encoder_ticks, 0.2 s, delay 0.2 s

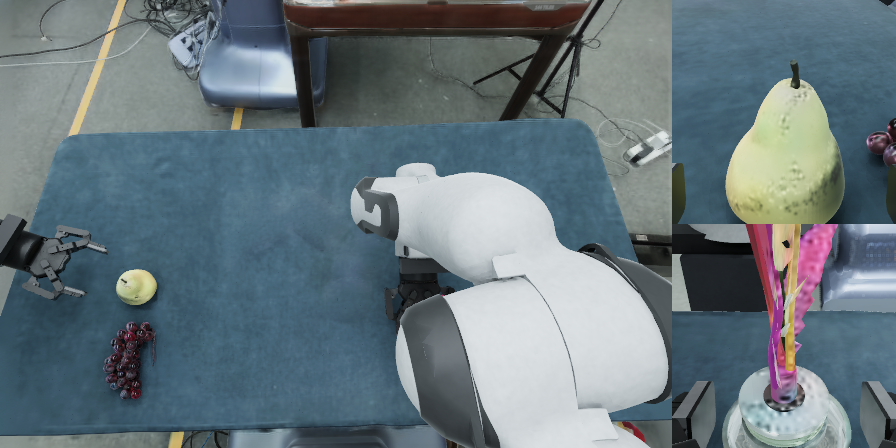R joints 17 42 -11 -107 9 83 133, 340 -185 60, -91 -4 -41, -4 100 -1, 64. L joints 35 55 12 -79 -39 69 114, 450 483 87, -21 -91 -37, -98 22 2, 85. Camera 226 -27 851, 40 1 -91, 2 -100 -1
2247,2528,1928,827,2156,2987,3561,64,2450,2679,2179,1151,1603,2835,3344,85

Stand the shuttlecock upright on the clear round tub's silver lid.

2245,2528,1927,831,2155,2978,3557,64,2450,2679,2179,1151,1603,2835,3344,85
